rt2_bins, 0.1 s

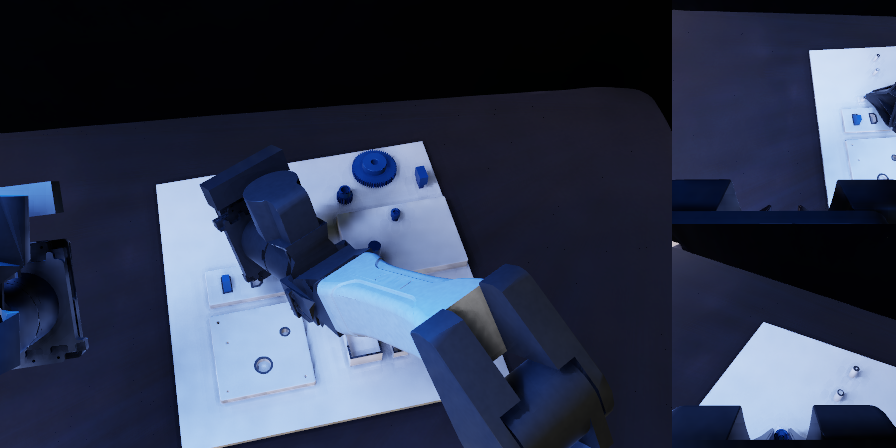R 523 39 46, 76 42 -49, 48 -88 0, 11. L 346 210 190, 63 1 -78, 2 -100 0, 23. Camera -3 3 823, 57 -9 -82, -15 -99 0

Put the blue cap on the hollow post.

0 128 128 127 128 128 128 255 128 128 128 128 128 128 177
